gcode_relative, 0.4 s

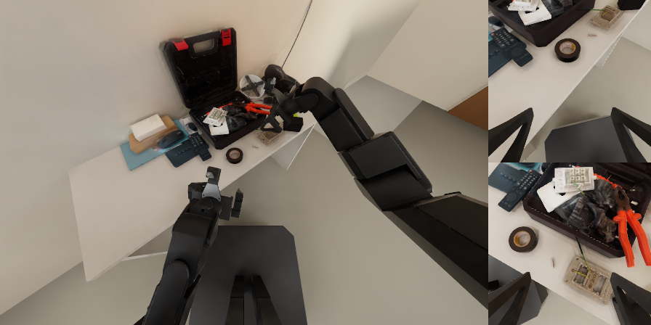R 611 -66 139, 26 56 -79, 91 -42 0, 99. L 355 93 93, 73 -15 -67, -21 -98 0, 99. Base. Camera 216 25 502, 50 0 -87, 0 -100 0

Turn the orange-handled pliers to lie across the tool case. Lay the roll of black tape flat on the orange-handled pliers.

T1 G91 G1 X0.0 Y0.0 Z0.0 A0.0 B0.0 C0.0 S99.8
M100 (base) 18.6 -7.2 0.6
